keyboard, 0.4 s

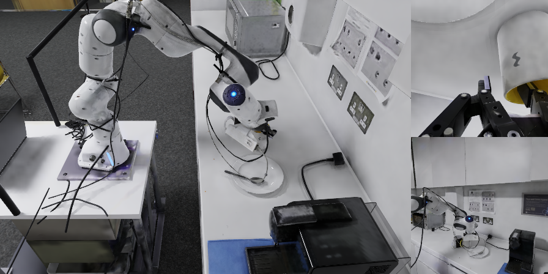R 241 735 860, 46 79 40, -65 0 76, 40. Camera 819, 0 66 75, 100 0 0

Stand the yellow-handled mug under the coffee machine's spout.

> a1 r3 x40
